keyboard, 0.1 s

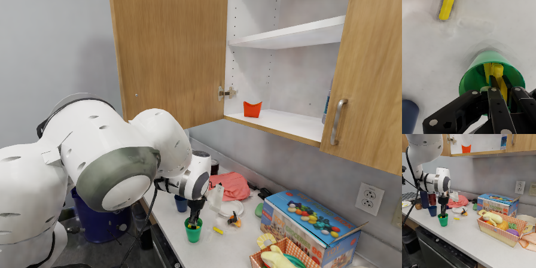R -29 620 679, -8 99 8, -22 6 -97, 10. Camera 700, 0 30 95, 100 0 0

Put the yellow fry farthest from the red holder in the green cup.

> f2 x10
